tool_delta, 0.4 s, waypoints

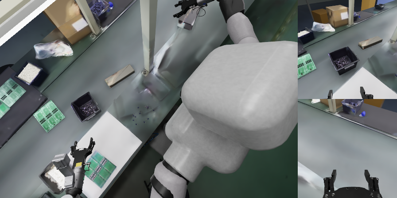R 174 723 765, -78 61 14, 16 -2 99, 70. L -324 725 -39, -17 57 80, 98 3 19, 70. Camera 873, 0 97 25, 100 0 0

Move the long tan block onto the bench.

L526517542492500506500
